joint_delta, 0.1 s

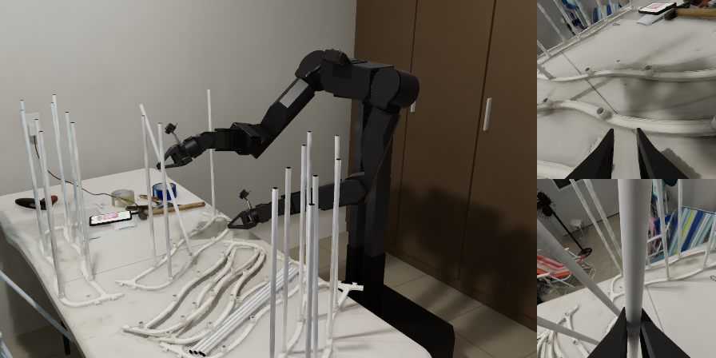R joints -48 7 34 -67 -38 -41 29, 697 -142 335, 93 -6 -37, -17 -94 -28, 10. L joints 17 8 -56 53 -3 19 -6, 434 -151 51, 80 -47 -37, -58 -75 -31, 22. Camera 1376 1486 921, -53 -78 -34, -83 56 0

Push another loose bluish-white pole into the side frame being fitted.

R503503500499499501499490 L500500500500500501500501
